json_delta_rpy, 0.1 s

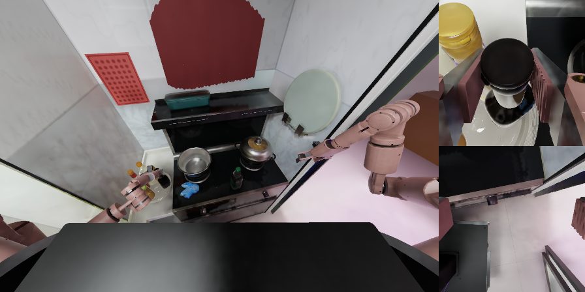R 436 -438 397, 30 0 -95, 4 -100 1, 81. L 498 406 212, 69 17 -71, 23 -97 -1, 30. Base. Camera 59 -1 903, 69 0 -72, 0 -100 0

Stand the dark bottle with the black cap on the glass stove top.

{"left": {"position": {"x": -1.1, "y": 0.4, "z": 3.1}, "rotation": {"roll": 0.0, "pitch": 0.2, "yaw": 0.1}, "grip": 0.00}}
